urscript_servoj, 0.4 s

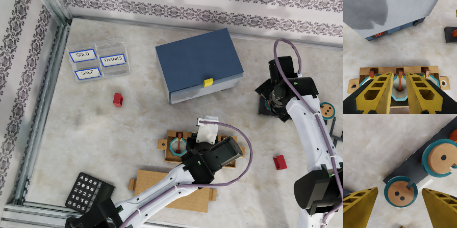R joints 13 137 123 -68 12 57, 492 -227 66, 18 -19 -97, -70 -72 1, 83. L joints -52 110 80 -35 -27 -46, 339 1 100, 60 -2 -80, 1 -100 3, 21. Camera 188 83 946, 24 3 -97, 13 -99 0
servoj([0.2321, 2.3897, 2.1526, -1.1941, 0.2179, 0.9905]) # right
rq_move(27) # right
servoj([-0.9054, 1.9135, 1.3972, -0.6025, -0.4630, -0.7961]) # left
rq_move(197) # left

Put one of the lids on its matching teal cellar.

servoj([0.2277, 2.3995, 2.1596, -1.2002, 0.2100, 0.9953]) # right
rq_move(26) # right
servoj([-0.9037, 1.8959, 1.4045, -0.5974, -0.4565, -0.7978]) # left
rq_move(195) # left
